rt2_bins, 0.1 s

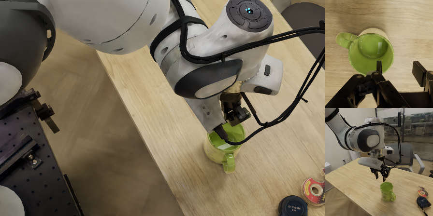R 525 -19 142, -1 0 -100, -4 100 0, 51. Camera 237 -289 980, 20 36 -91, 88 -48 0

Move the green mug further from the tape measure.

0 128 127 122 128 128 128 108
